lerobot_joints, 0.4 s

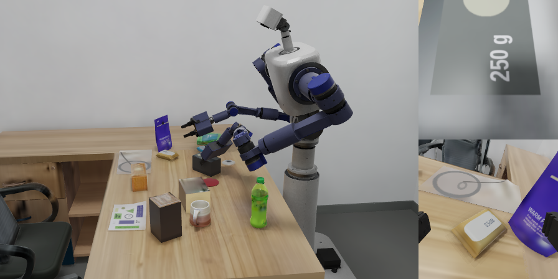R joints -110 68 109 -134 23 31 -10, 449 -436 157, 93 -1 -36, 8 -96 25, 82. L joints 19 113 18 -67 -25 55 -65, 349 -242 60, 40 -48 -78, -77 -64 0, 67. Camera 562 1773 913, -10 -93 -34, -99 11 0
{"right_j1.pos": -110.1, "right_j2.pos": 68.3, "right_j3.pos": 108.6, "right_j4.pos": -134.4, "right_j5.pos": 22.8, "right_j6.pos": 31.2, "right_j7.pos": -9.7, "right_grip.pos": 100, "left_j1.pos": 18.6, "left_j2.pos": 113.4, "left_j3.pos": 18.0, "left_j4.pos": -67.2, "left_j5.pos": -24.8, "left_j6.pos": 54.8, "left_j7.pos": -64.6, "left_grip.pos": 82}

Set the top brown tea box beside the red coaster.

{"right_j1.pos": -109.9, "right_j2.pos": 68.2, "right_j3.pos": 108.9, "right_j4.pos": -134.6, "right_j5.pos": 23.0, "right_j6.pos": 31.5, "right_j7.pos": -9.7, "right_grip.pos": 100, "left_j1.pos": 18.6, "left_j2.pos": 113.4, "left_j3.pos": 18.1, "left_j4.pos": -67.1, "left_j5.pos": -24.9, "left_j6.pos": 54.7, "left_j7.pos": -64.6, "left_grip.pos": 100}
